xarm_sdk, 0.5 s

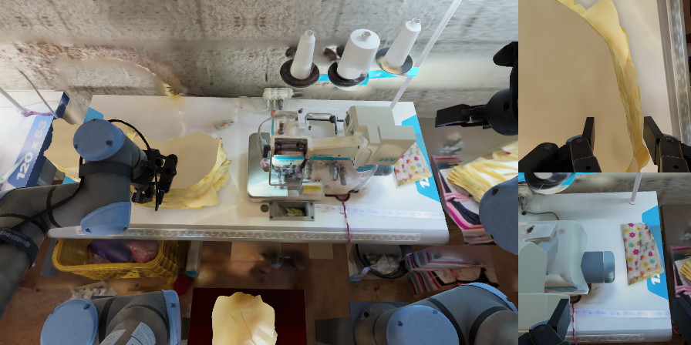R 374 -407 386, 46 0 -89, -1 -100 0, 87. L 349 253 124, 18 -3 -98, -97 17 -18, 45. Camera 12 -15 866, 45 0 -89, 2 -100 1
right.set_servo_cartesian([374.4, -406.7, 386.4, -179.8, -27.6, -0.5])
right.set_gripper_position(844)
left.set_servo_cartesian([348.7, 253.1, 124.0, -169.6, -0.1, -100.2])
left.set_gripper_position(439)

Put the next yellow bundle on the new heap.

right.set_gripper_position(850)
left.set_servo_cartesian([347.6, 253.9, 114.5, -169.6, 0.0, -100.1])
left.set_gripper_position(48)
